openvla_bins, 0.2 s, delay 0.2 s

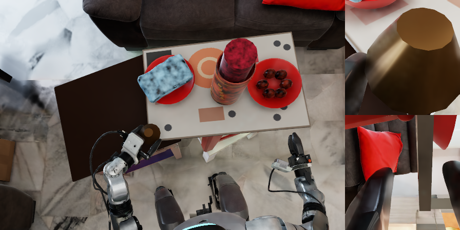R 398 72 1026, -17 -96 24, -7 -23 -97, 38. L -72 63 994, 57 -61 55, 80 57 -20, 65. Camera 1852, -6 -22 -97

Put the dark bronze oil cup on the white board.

128 128 128 128 128 128 119 147 119 129 128 128 128 148
